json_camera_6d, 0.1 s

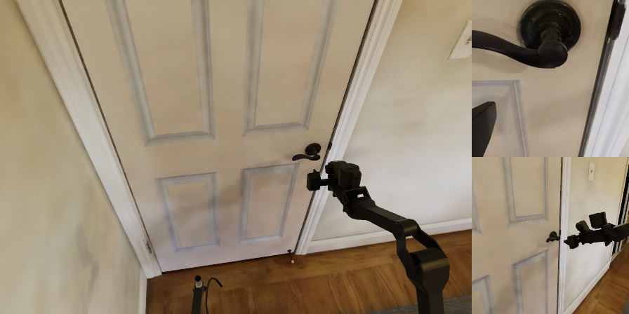R 333 51 1113, -11 -42 90, 99 -8 9, 80. Camera 948, 1 -70 -71
{"arm": {"position": [0.333, 0.051, 1.113], "rotation": [-0.041, -0.905, -0.424, 0.993, -0.085, 0.085], "gripper": 0.080}}

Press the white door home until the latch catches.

{"arm": {"position": [0.339, 0.067, 1.085], "rotation": [-0.041, -0.905, -0.423, 0.993, -0.085, 0.085], "gripper": 0.086}}
